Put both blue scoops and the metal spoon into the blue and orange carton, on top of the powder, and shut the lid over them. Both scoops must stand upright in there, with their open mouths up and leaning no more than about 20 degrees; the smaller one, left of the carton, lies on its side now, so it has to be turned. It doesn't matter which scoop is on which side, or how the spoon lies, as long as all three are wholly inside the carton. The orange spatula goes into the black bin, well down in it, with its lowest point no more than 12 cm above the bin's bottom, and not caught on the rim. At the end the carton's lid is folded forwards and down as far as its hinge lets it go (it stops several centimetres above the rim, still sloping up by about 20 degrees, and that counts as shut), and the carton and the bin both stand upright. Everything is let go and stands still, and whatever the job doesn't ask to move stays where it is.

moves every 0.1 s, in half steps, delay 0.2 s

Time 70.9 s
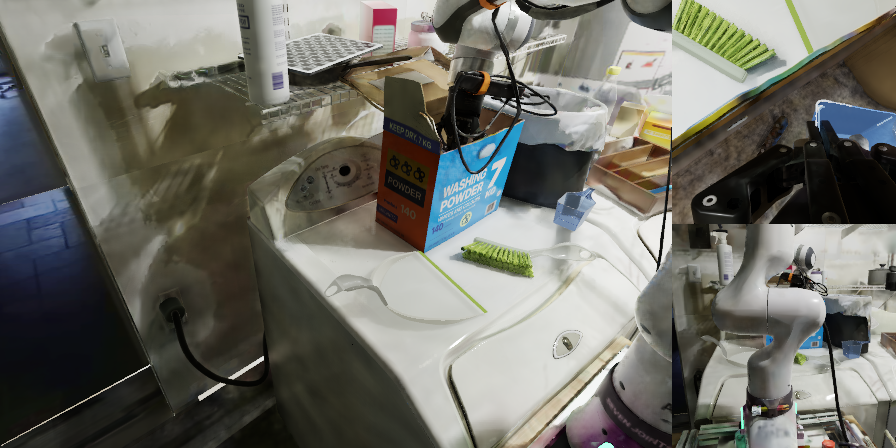C535 R566603443485588456402481493003e600504363

R502502503504506502518
R502502503504506502516
R502502503504506502507
R501500502502506503500
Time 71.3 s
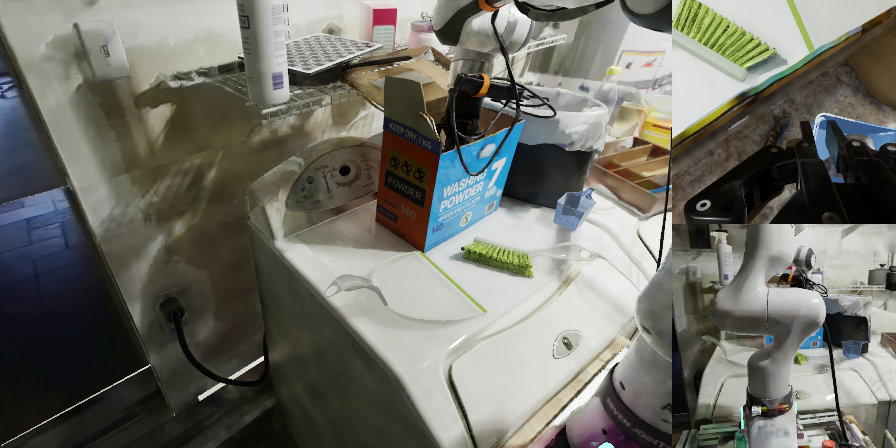C535 R565603443485589456402481494020e600504363

R504498500501506502500
R503496498
R502494496
R500494496
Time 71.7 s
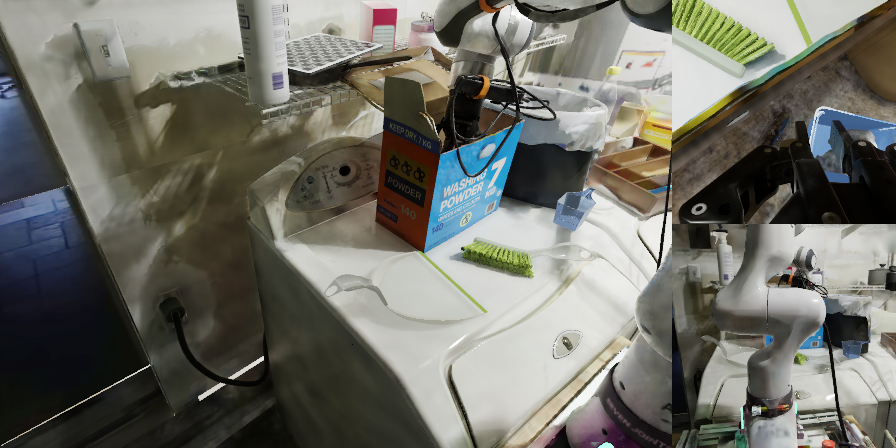C535 R566604444483589457402480496020e600504362

R498496497
hold
hold
hold
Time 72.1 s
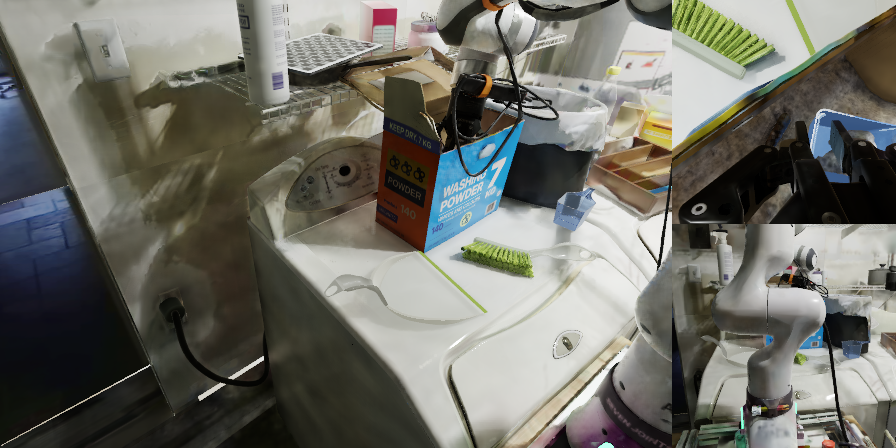C535 R566603444483589458402479496020e601504362

hold
hold
hold
hold
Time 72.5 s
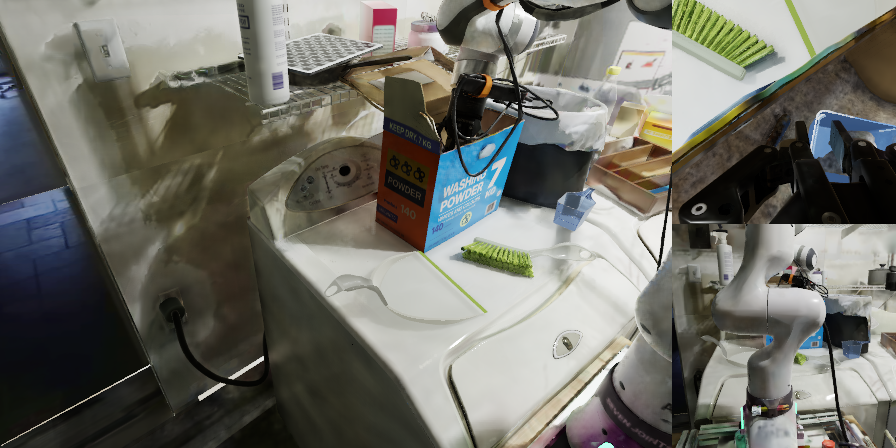C535 R566603444483589457402479496020e601504362

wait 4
R506464506
R511428510
R514388510504496500500
R519360507508492497500
R529346498516484495500
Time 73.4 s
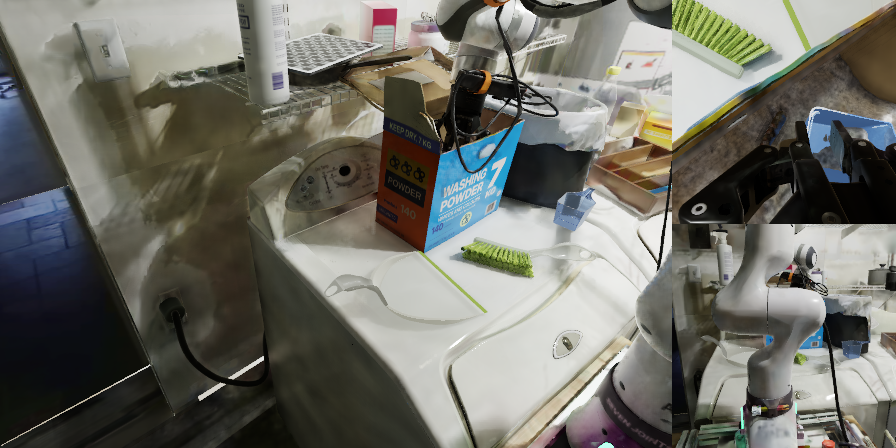C535 R565598445482589459402479496020e602503360

R540344492524476492500
R563386477525474491514
R583428467524470490514
R593466461521472492511
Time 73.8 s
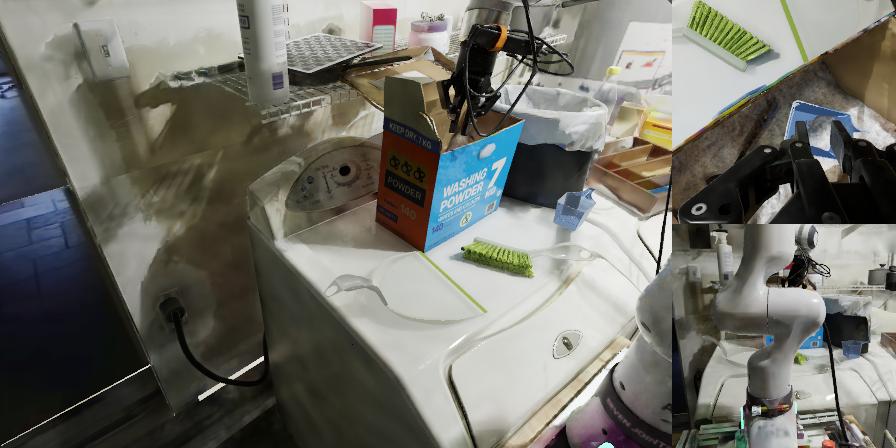C535 R569575446486594470403481486027e606499351

R600498457519474493500
R604514459520476495500
R610520458520476495500
R582516466514482496500
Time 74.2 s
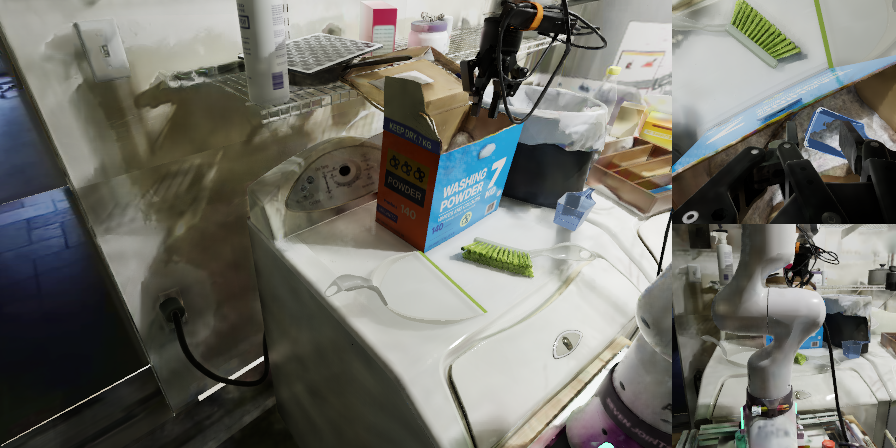C535 R580572442491597477404486476034e611496342

R582514466516482495500
R585514466518480496500
R598516465520476495500
R605516461520476495500
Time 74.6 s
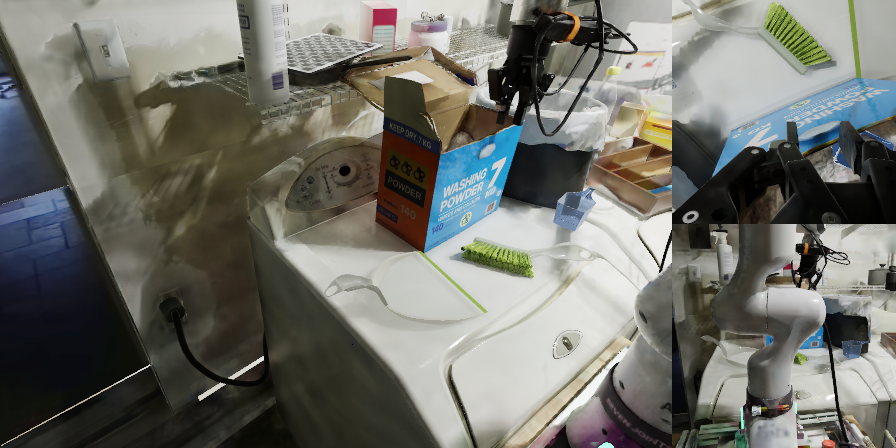C535 R593575438494599485406490468034e617495331

R608516459523476495500
R607516457523476495500
R606520458523476495500
R605522461525474494500
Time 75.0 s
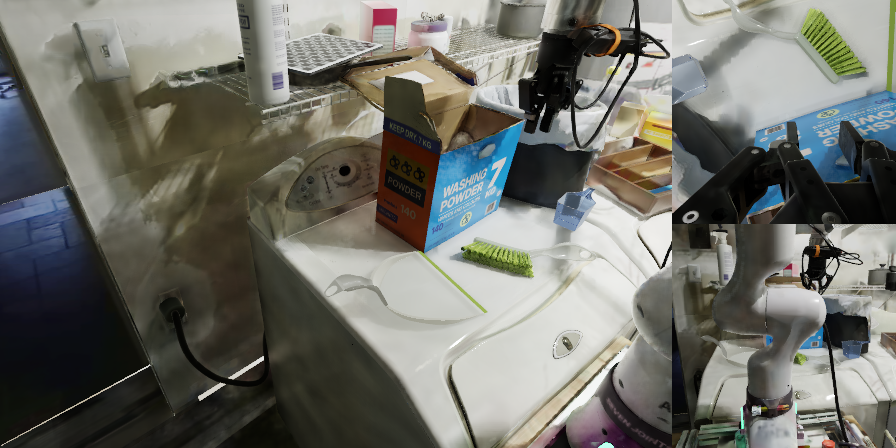C535 R605577435497600493408494460034e622495321

R603524465525474494500
R598536472525474494500
R594546482525474494500
R590554486524474492500
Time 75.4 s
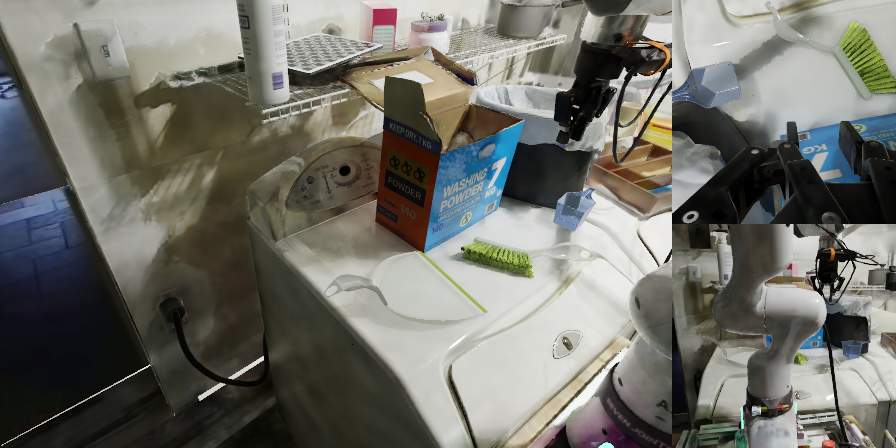C535 R621581431498600506413501451034e628498309

R577566499523474491500
R564574512523474491500
R555580520523474491500
R545586524518478491500
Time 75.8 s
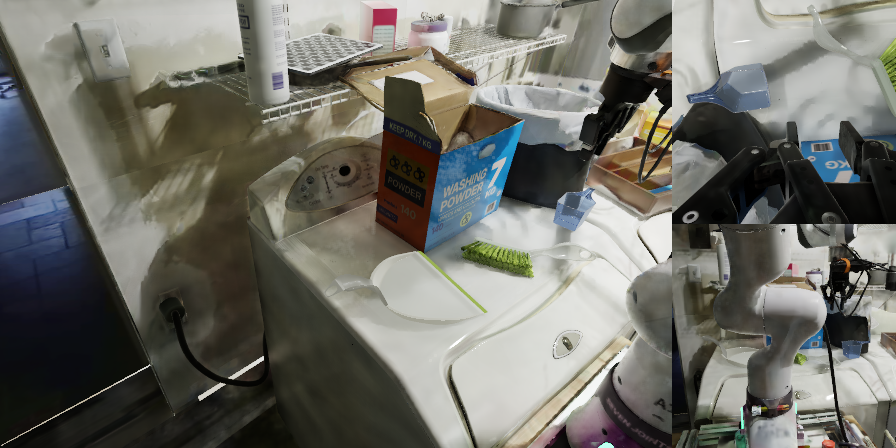C535 R631589431499599516417508444034e630500304

R542590526514480492500
R538588528508484490500
R532570525504486491500
R524562523501488490500
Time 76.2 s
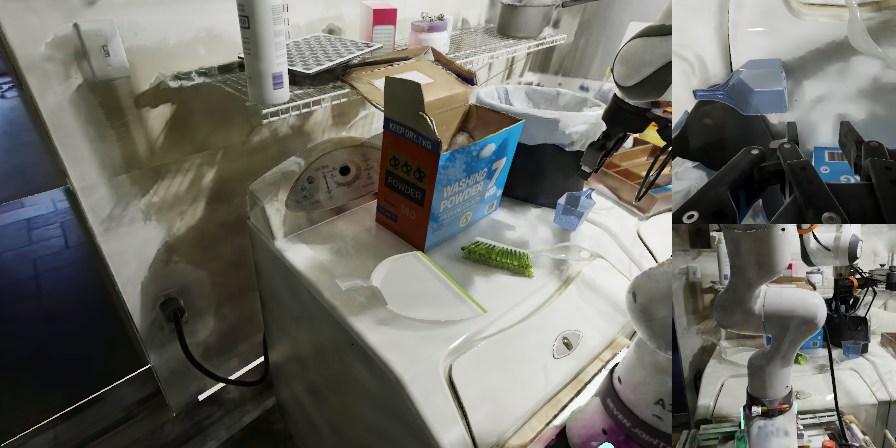C535 R635601434497597525421513440034e631499306

R519554523499490491500
R517550520500492493500
R516544518500492493500
R517538516499492494500
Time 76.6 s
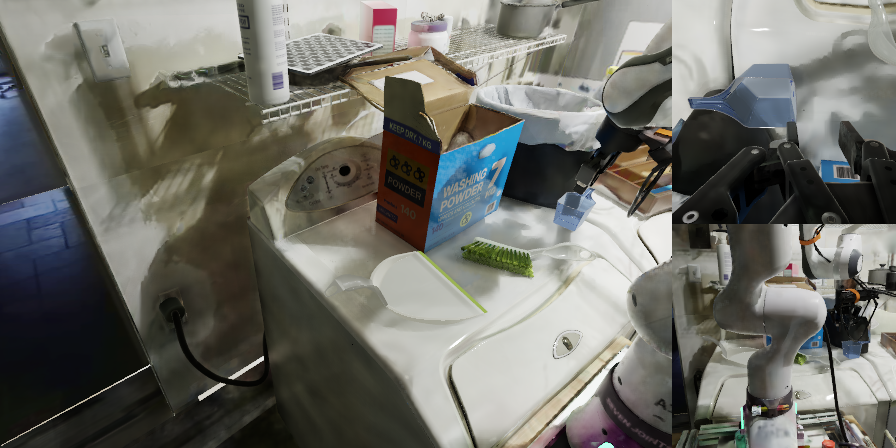C535 R636609436498597526422515439034e630498312

R513532513499492494500
R513528513500492496500
R512526511500492496500
R512526511500494496500
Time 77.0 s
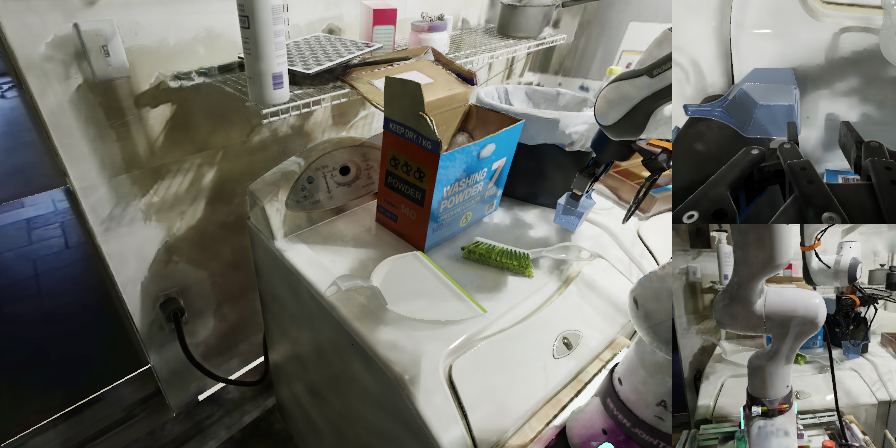C535 R637614438499597526423516439034e630497317

R509526511498494497500
R509520511498494497500
R508516509498494497500
R510510508501492497500
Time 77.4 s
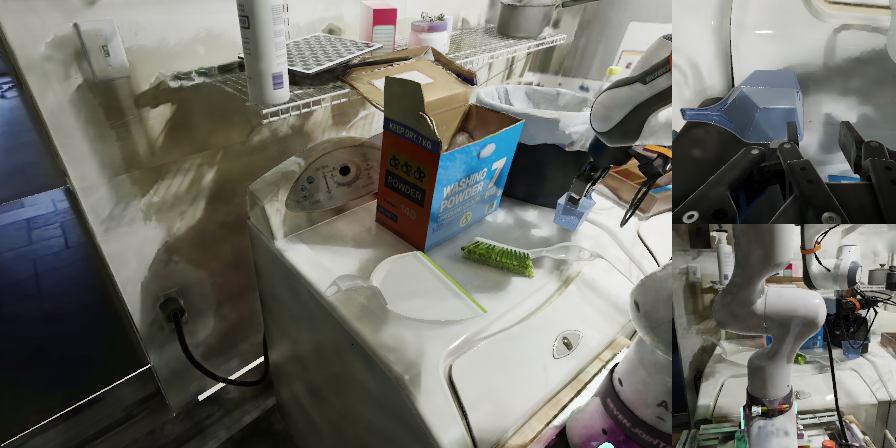C535 R637617438500597526423516439034e629497320

R510506508501494497500
R511504507501494497500
R509504506499494498500
R509504506499494498500
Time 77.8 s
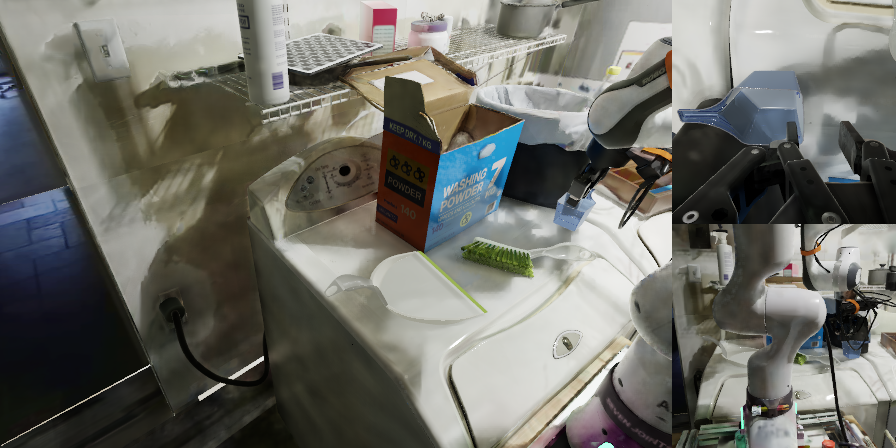C535 R637617438500597526423516438034e629496321

R506504506
R506500506
R503498505
R502498503
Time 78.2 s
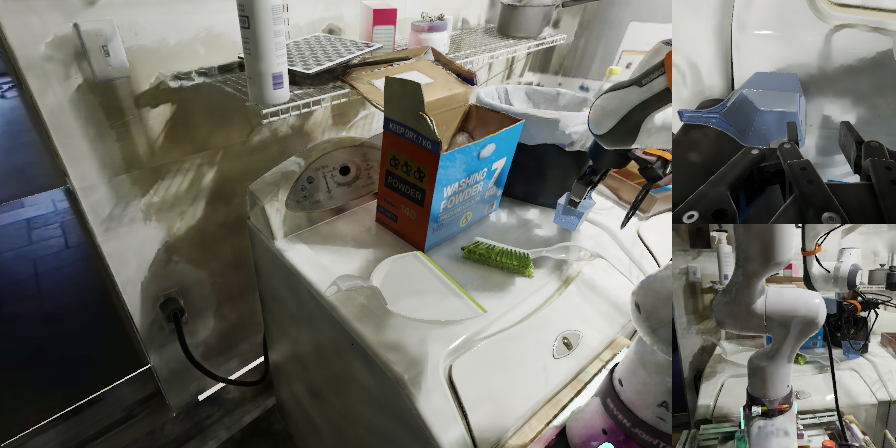C535 R638618439500597526425517436034e629496322

hold
hold
hold
hold
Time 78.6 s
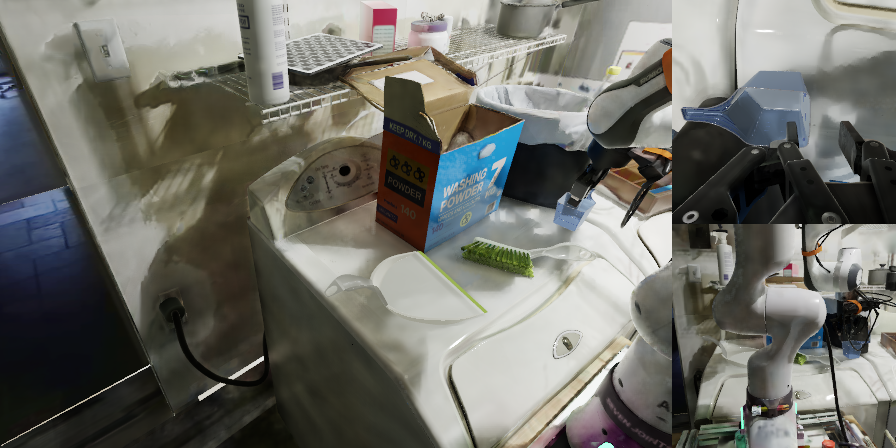C535 R638618439500597526425517436034e628496323

R500516504
R501534509
R504550514
R505560516
R504554514
R503544512
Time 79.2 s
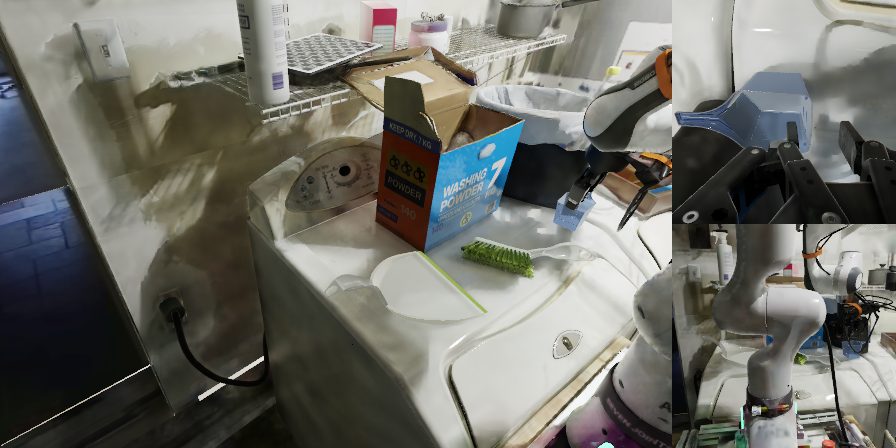C535 R638624441499597526424516436034e627496329

R504528510
R503518508
R503508505501500497466
R502504503502500499466
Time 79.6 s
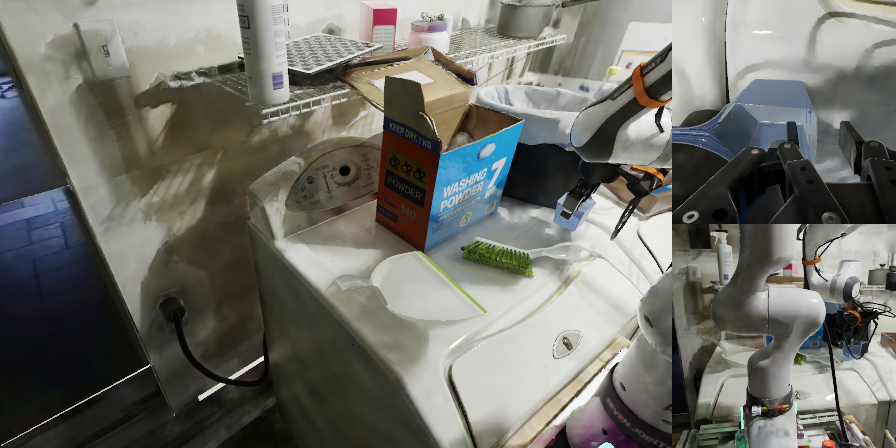C535 R638628442500597525425516436034e625496334

R501502502502500499469
R501500502502500499478
R498500501500500500487
hold
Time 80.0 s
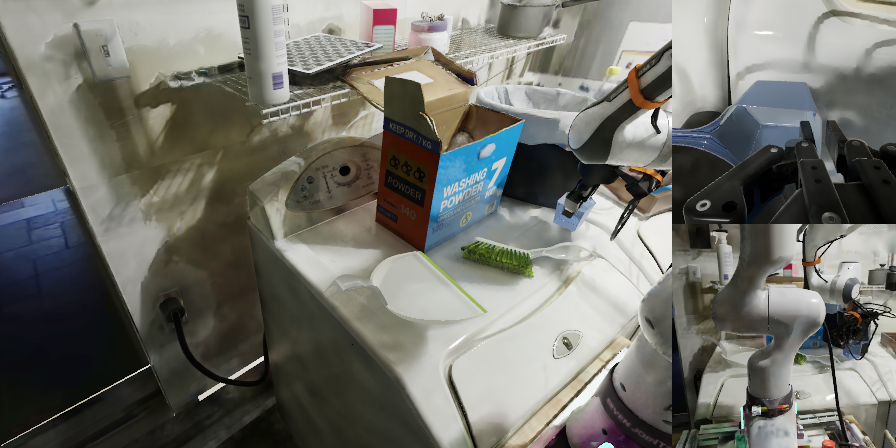C535 R639629442500597525425517436004e625496336

hold
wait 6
R497456483
R492412468
R492414465
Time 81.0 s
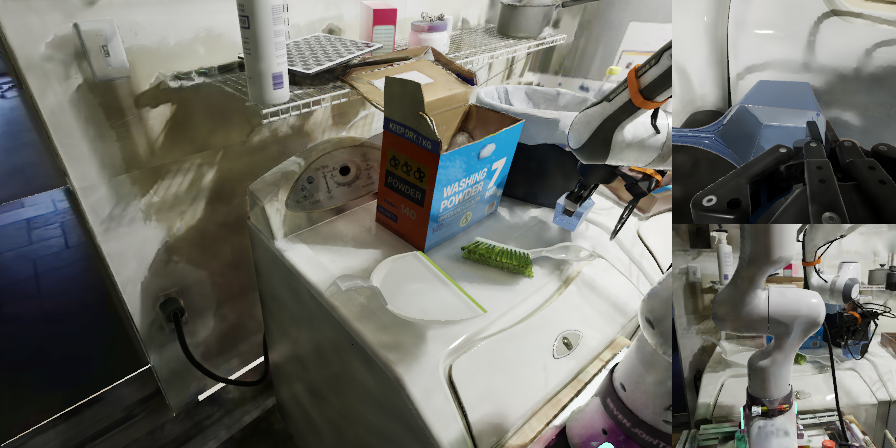C535 R638627442501597525425517436003e626496332

R494428468
R499454472
R500480474
R499492475
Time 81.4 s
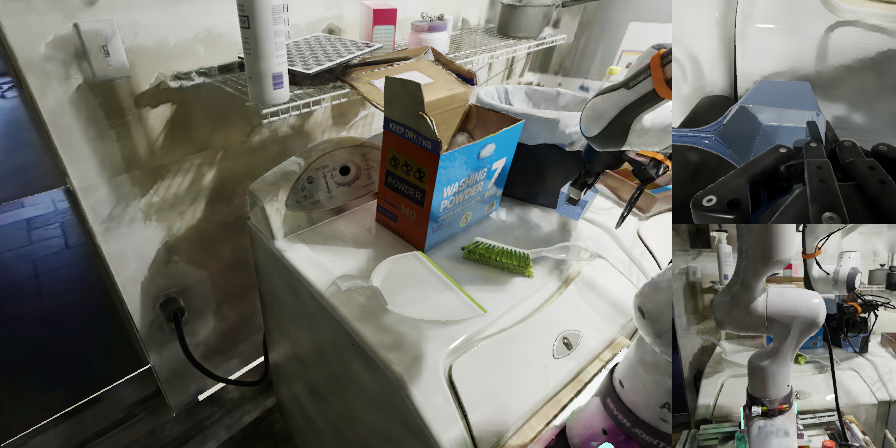C535 R638619441500596526425517436003e628496326

R498496478
R498496482
R500494488
R500494493
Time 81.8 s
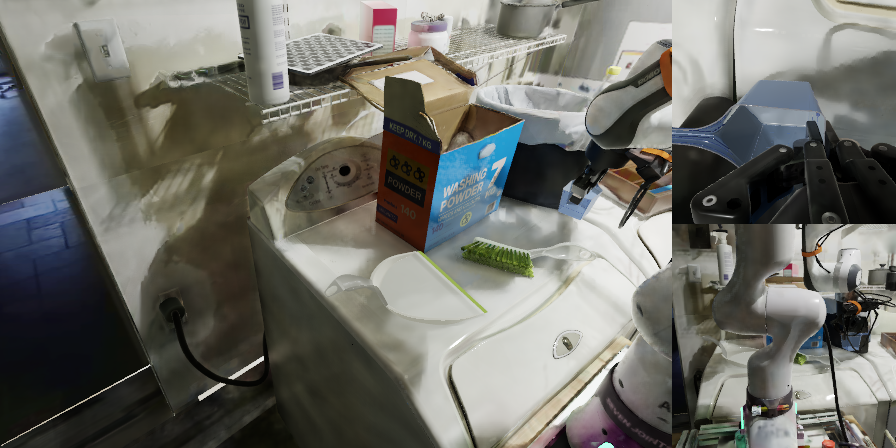C535 R637618439500597525425517436003e629496323

R501496497
hold
hold
hold
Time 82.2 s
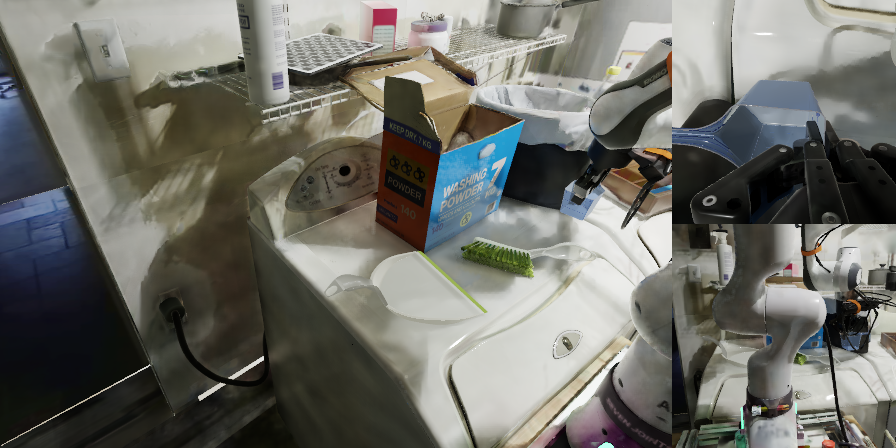C535 R637617438500597525425517436003e629497321

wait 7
R478464488
R455424474
R438386461
R431360453
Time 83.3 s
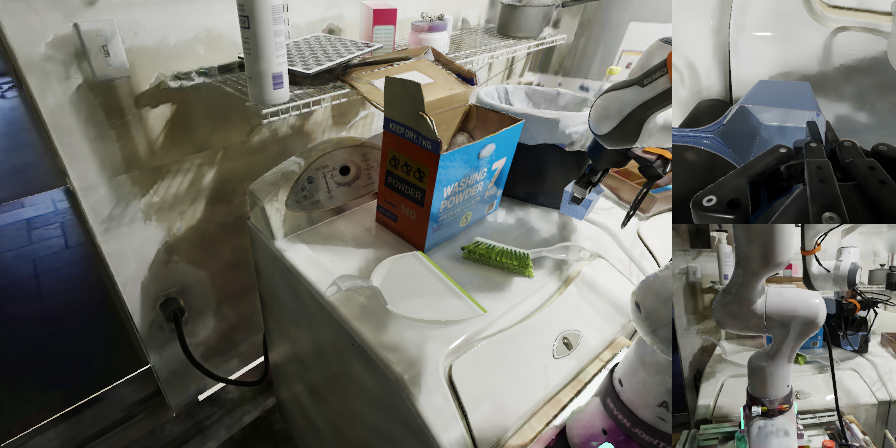C535 R635616437501597524425516436003e630497317

R434350447507502503497
R435350444507502503497
R435354441506502501497
R434358442
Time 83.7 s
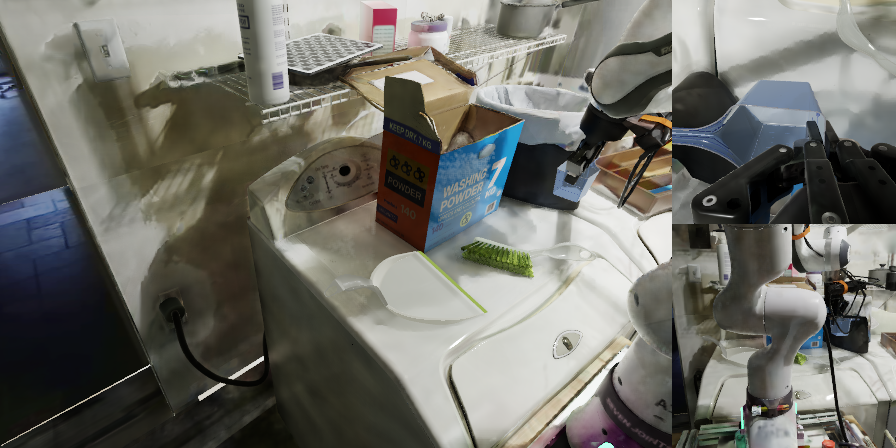C535 R622594430501597524425517436003e631502300

R427362446
R419364449501500506497
R402376471500500507497
R390386493500500507497
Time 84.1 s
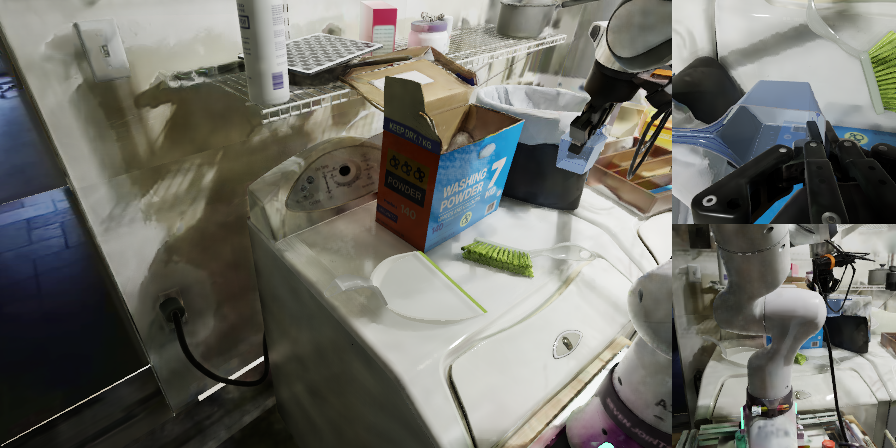C535 R615576423504597526425520437003e633506289

R393420524498500508497
R399452546495500508497
R408476564494500506497
R433490555491500505497
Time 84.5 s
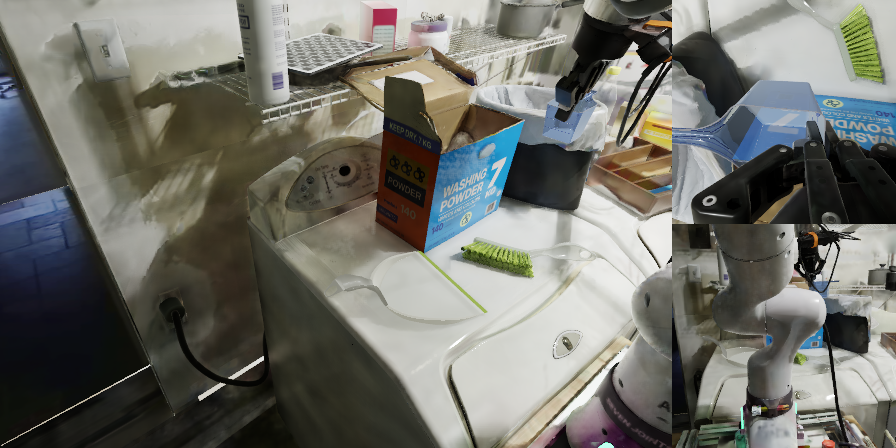C535 R599562424502596529425521438003e633506291

R431494564493500504497
R428494570496500505497
R419492578497500507497
R431492567500498507497
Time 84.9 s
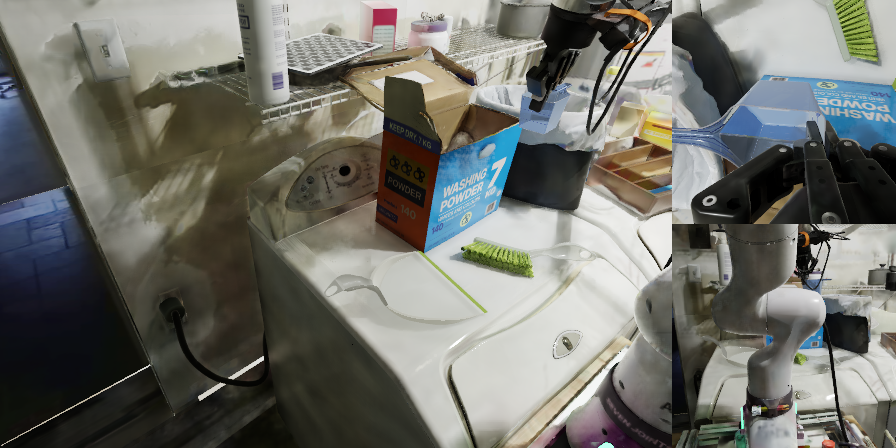C535 R592562430504597526425520437003e630501299

R428494570500498507497
R426492574500500507497
R417490579500500507497
R431492567500500507497
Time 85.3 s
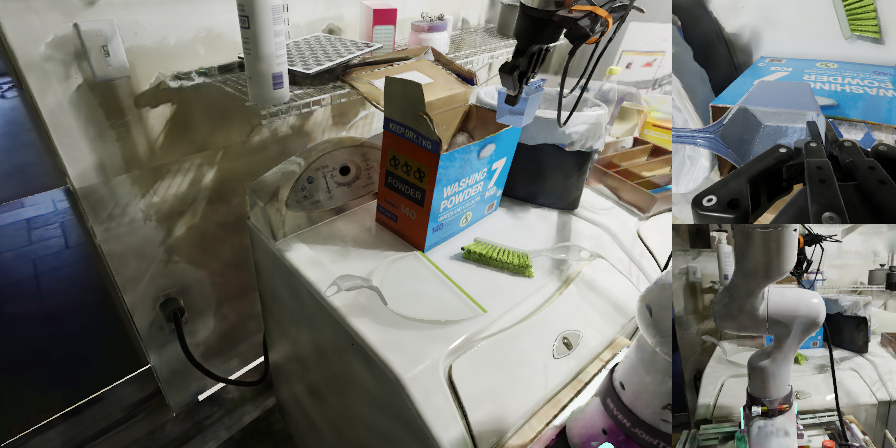C535 R584562438504597526425520437003e625497309

R428498570500500507497
R426504574500500507497
R418506581501500509497
R433504567500500507497
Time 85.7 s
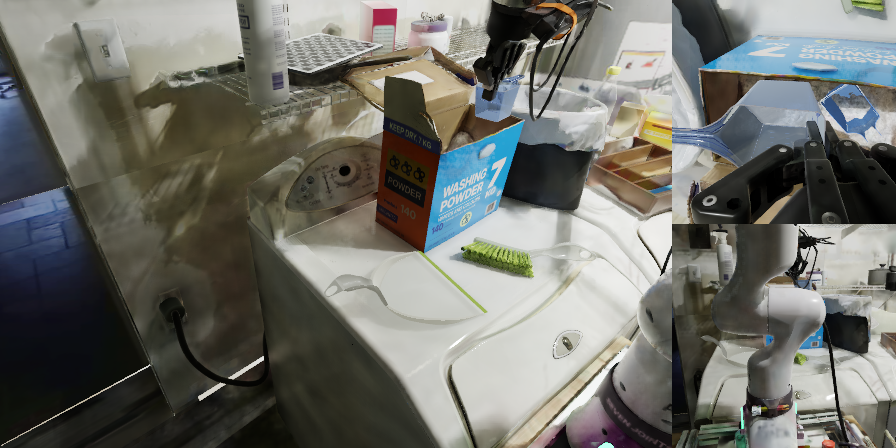C535 R575562446504597525425520437003e620495319

R444526558500500507497
R453548553500500507497
R456566551501500509497
R465550538501500509497
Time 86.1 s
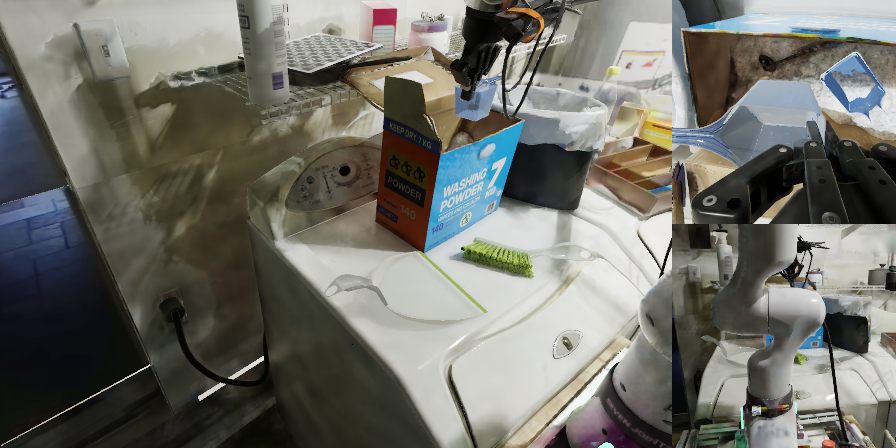C535 R568567453504597525425519437003e615495327

R472560531501500509497
R480566524503500508497
R483580522503500508497
R489564516503502508497
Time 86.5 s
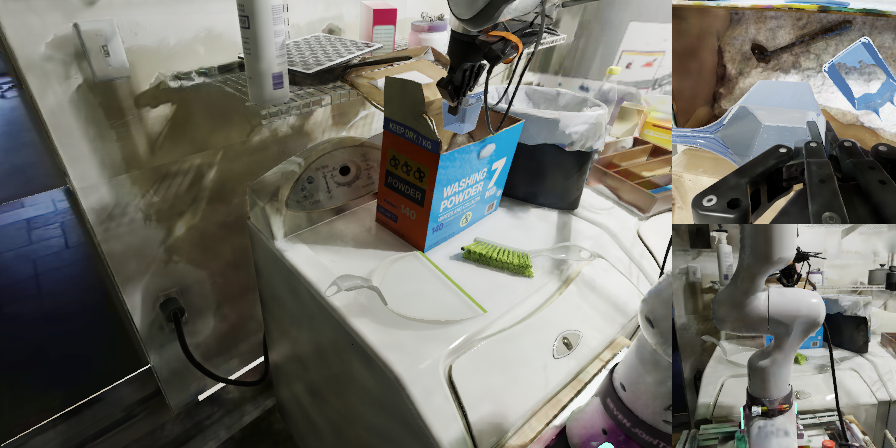C535 R565578458503597525425519436003e611495334

R492562514503502508497
R494556513503502508497
R496552512504500507497
R497540511504500507497
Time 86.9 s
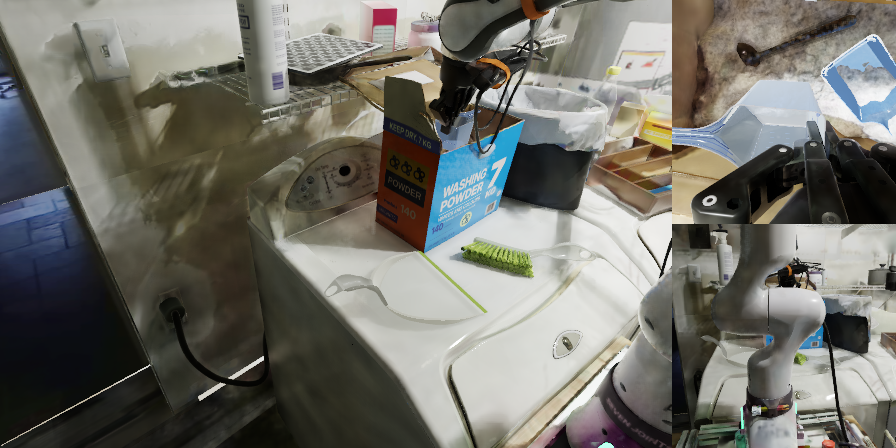C535 R564589459503597524425518436003e609495337

R499534510503502505497
R499526510503502505497
R499524510503502505497
R500520512504500507497
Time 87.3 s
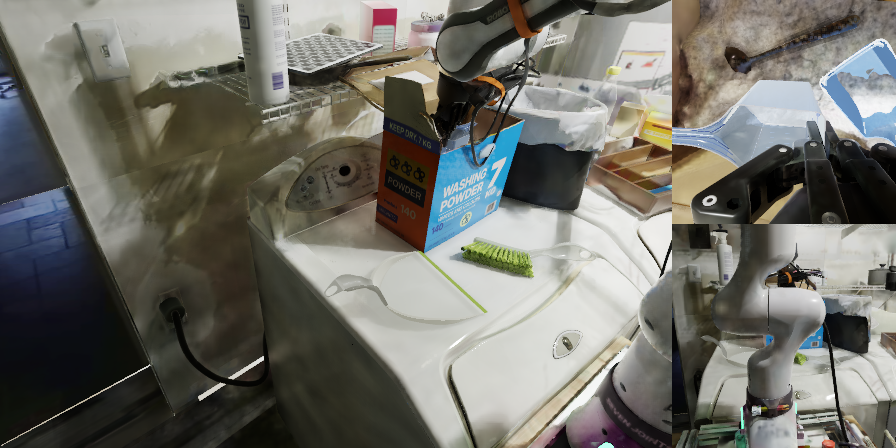C535 R563594459503597524425518436003e608496339

R500520512504500507497
R500518512503502505497
R500518512503502505497
R500516512503500505497
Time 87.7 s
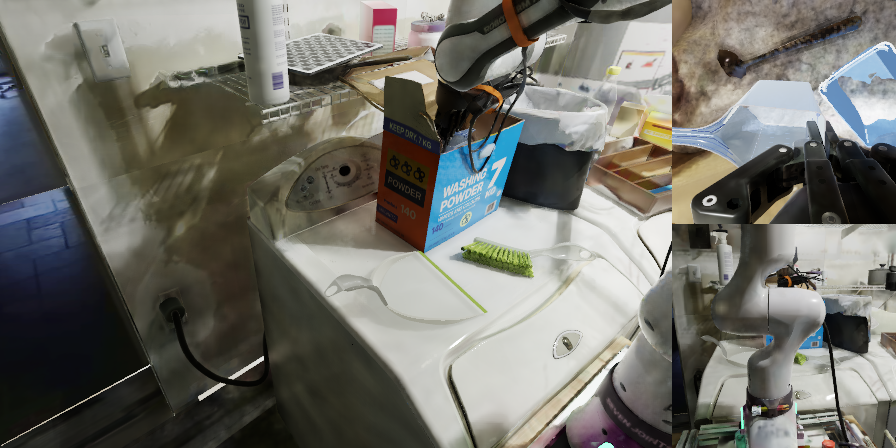C535 R563598459503597524425518436003e608496341

R500510512506500506497
R502504511506500506497
R501500509503502505497
R501498509503502505514
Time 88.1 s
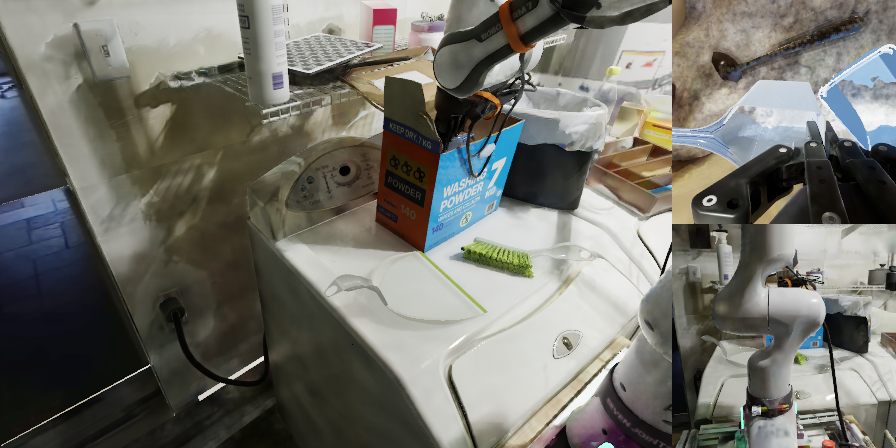C535 R563600459502597524425517436003e607496342

R501496509503502505514
R501496509503500505513
R501498509
R500498504
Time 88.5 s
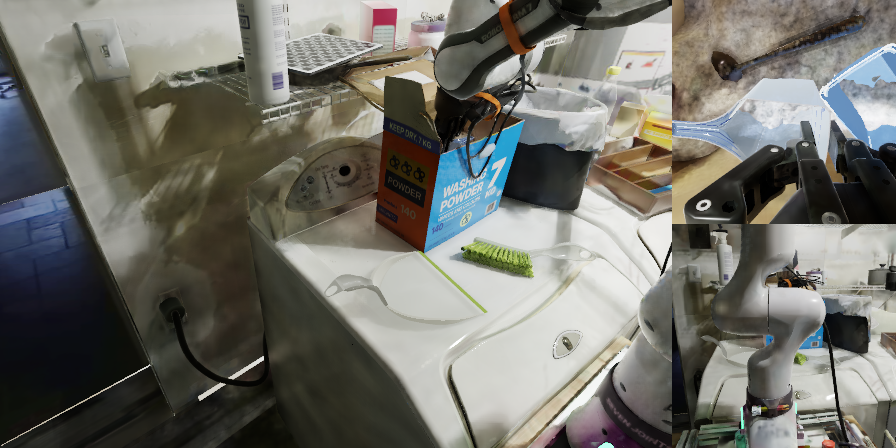C535 R563600460502597525425518437017e607496342

hold
hold
hold
hold
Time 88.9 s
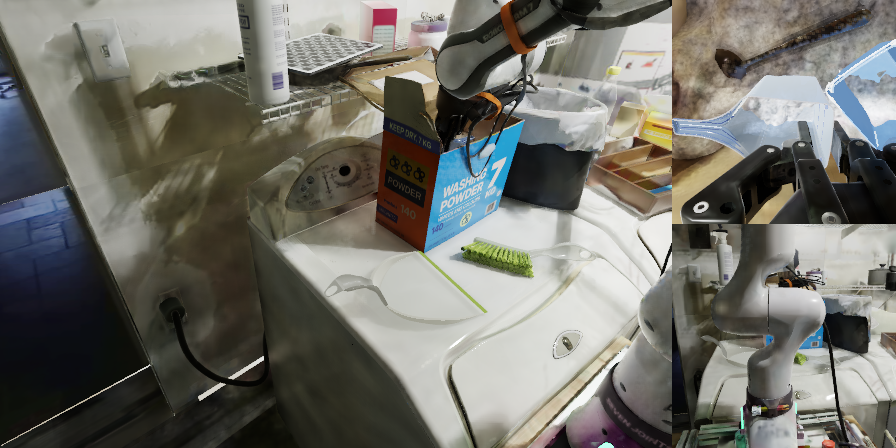C535 R564600461501597525424517438017e608496342

hold
hold
hold
hold
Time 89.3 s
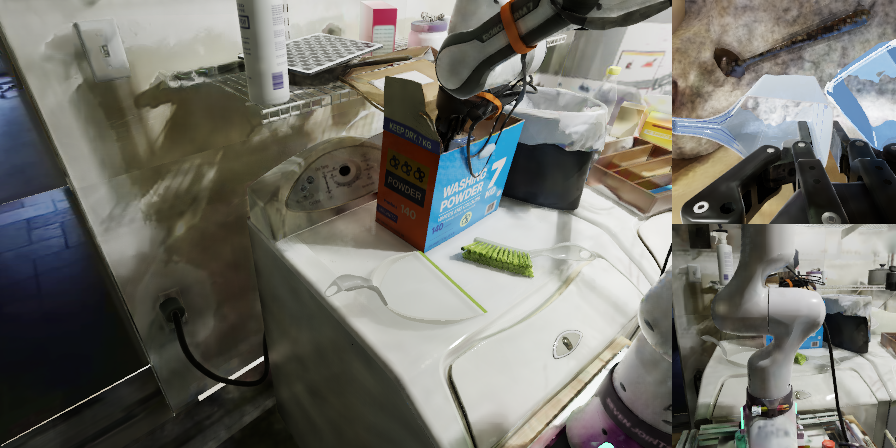C535 R563600461500597525424517437017e608496342

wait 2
R496462486
R493424474
R496380467506498491500
R502350461513498483500
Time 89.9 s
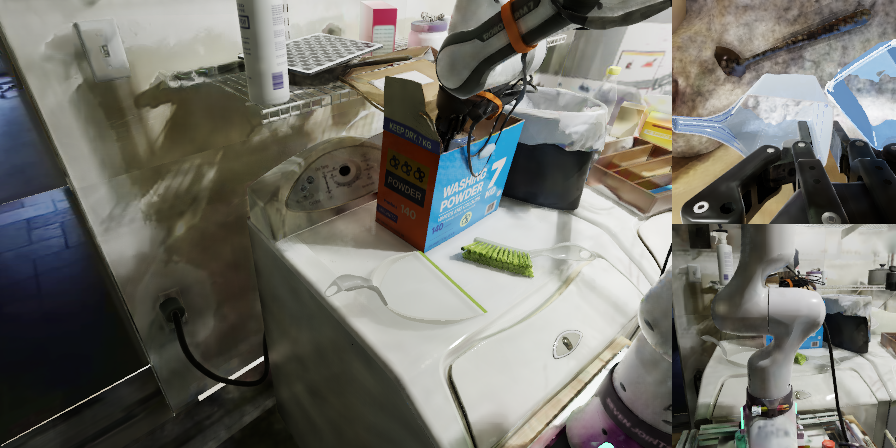C535 R563596460499596526425517436017e609496338

R499336461523496472483
R496334460528496466483
R478344457533496463486
R464350454534498460495
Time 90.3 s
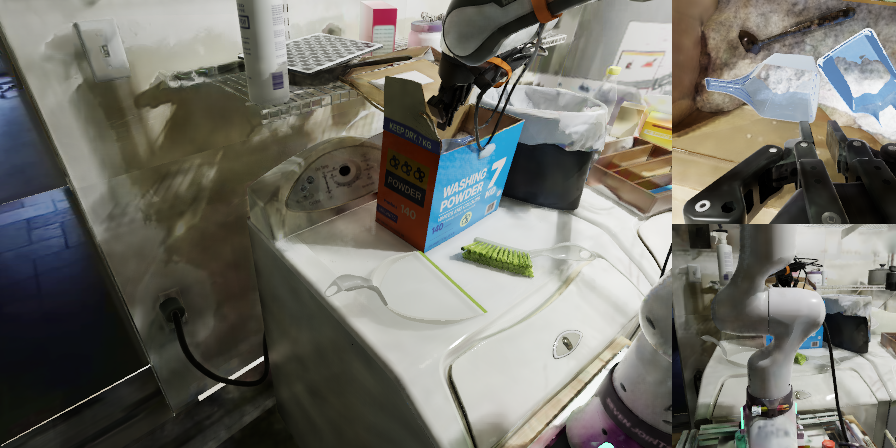C535 R561576456505593535430529435005e613495329

R452358452535498462500
R443360453535500462500
R429372457539500460500
R416382460540500459500
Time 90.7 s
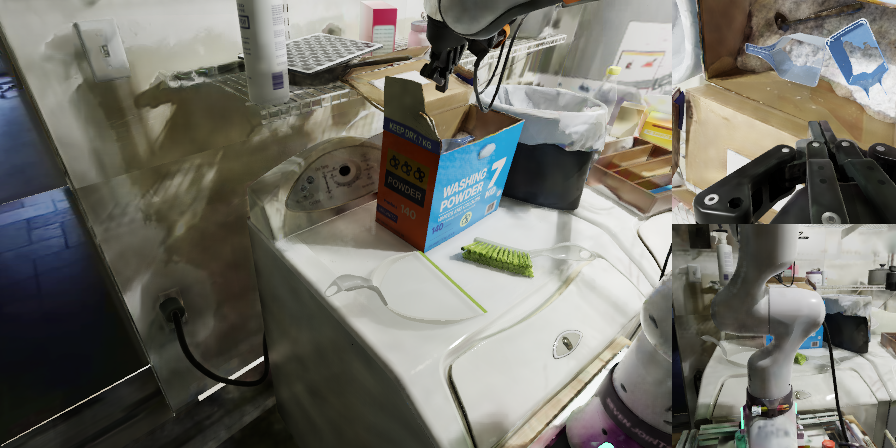C535 R553555448518584551441551437000e614495320

R411418470537500465500
R410448480533502470500
R411472494528504473500
R433484506522506479500
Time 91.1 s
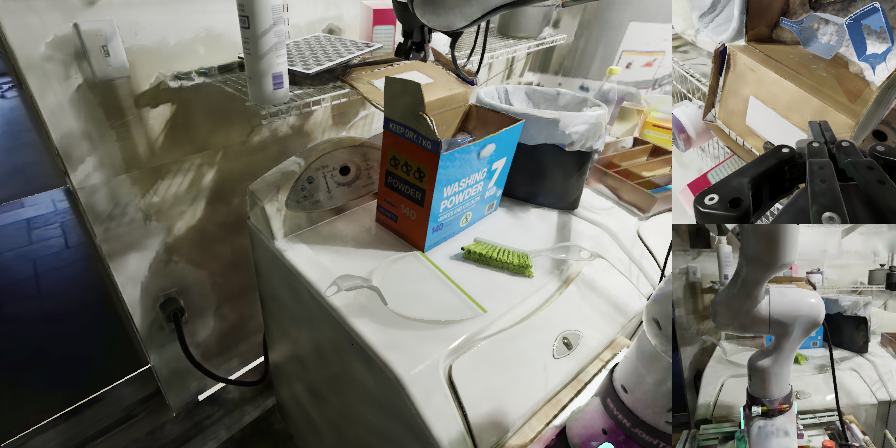C535 R539542439528569566455571445000e611495318

R430498513523506481500
R426506518527504479500
R416514517528502478500
R424534526531502478500
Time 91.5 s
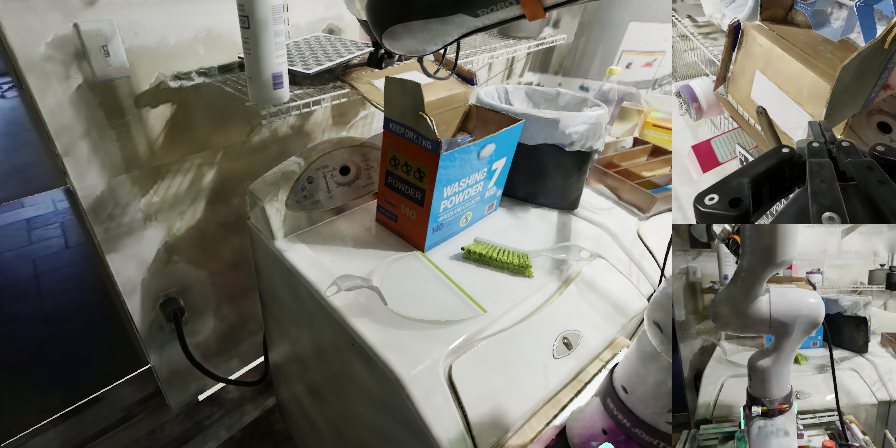C535 R527543438535557574466581453000e605495324

R437548539530502479500
R451558549531502481500
R464542544525502487500
R468544543525502487500
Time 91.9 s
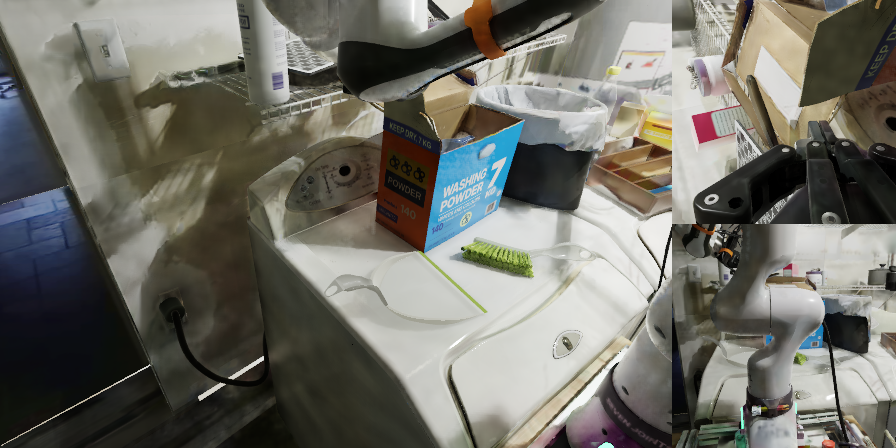C535 R520551441538546580477589460000e598496331

R470544542527502486500
R469548545530500484500
R472542538526500489500
R474538537522502494500
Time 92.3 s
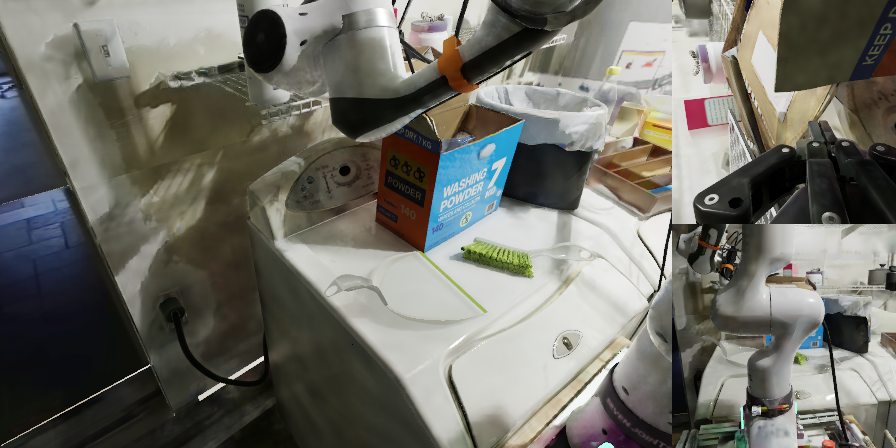C535 R516561446540536584486593467000e592498340

R478526537518502498500
R480514536514504500500
R482508535514504503500
R483502534514504503500
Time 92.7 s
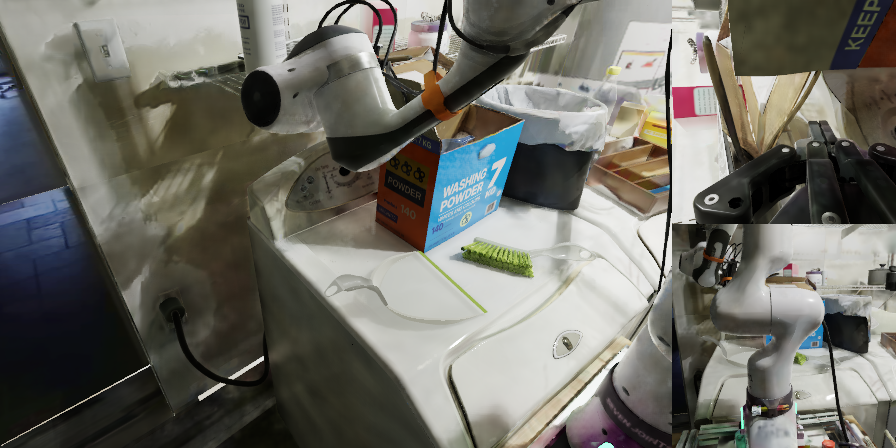C535 R514570451540530586491595471000e587501346

R484500531512504504500
R486498530512504504500
R485496528512504504500
R485496528512504504500
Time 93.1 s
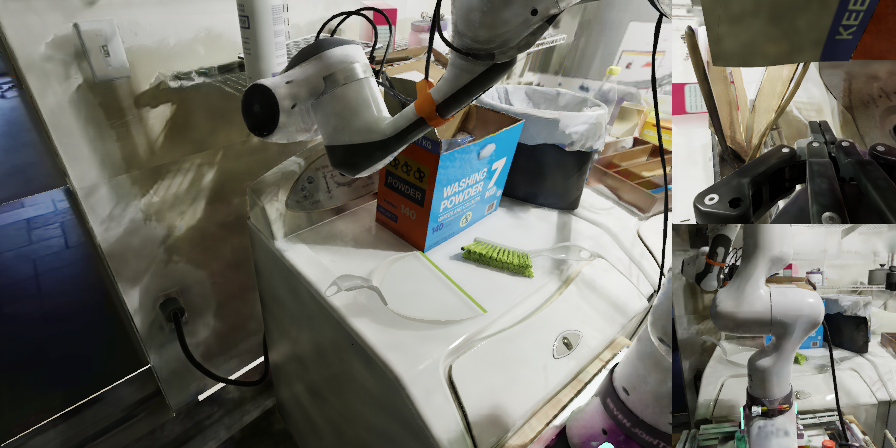C535 R514573453540530586491595471000e585502349

R485496528512504504500
R485492526514504503500
R487488520514504503500
R487484517512504504500
